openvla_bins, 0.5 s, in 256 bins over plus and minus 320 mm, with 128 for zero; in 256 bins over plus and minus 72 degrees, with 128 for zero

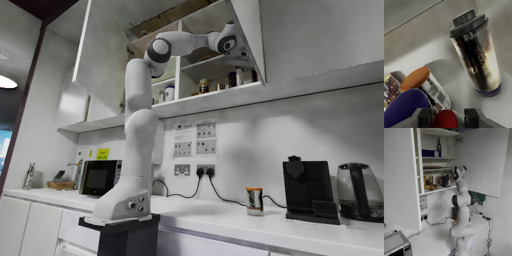R 306 -367 1165, 32 66 68, 71 31 -64, 32. Camera 158, 3 -97 25

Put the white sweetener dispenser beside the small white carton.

128 127 125 128 129 128 94
